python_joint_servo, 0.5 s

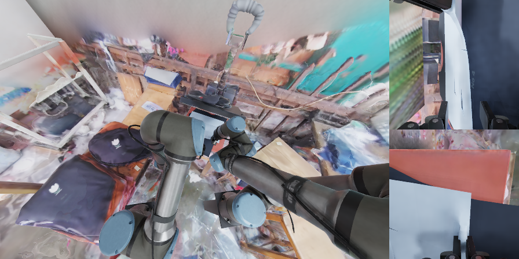R joints -65 -82 -145 -24 89 141, 411 -213 76, 28 10 -95, -87 45 -21, 9. L joints -114 -142 -133 76 87 91, 479 -118 44, 83 -44 -34, -30 16 -94, 40. Camera 53 5 747, 55 -12 -83, -12 -99 7
right.servo_j([-1.134, -1.437, -2.532, -0.412, 1.545, 2.459])
right.gripper.move(0.009)
left.servo_j([-1.983, -2.476, -2.321, 1.321, 1.525, 1.596])
left.gripper.move(0.040)

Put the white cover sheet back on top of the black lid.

right.gripper.move(0.000)
left.servo_j([-1.983, -2.477, -2.321, 1.320, 1.525, 1.596])
left.gripper.move(0.000)
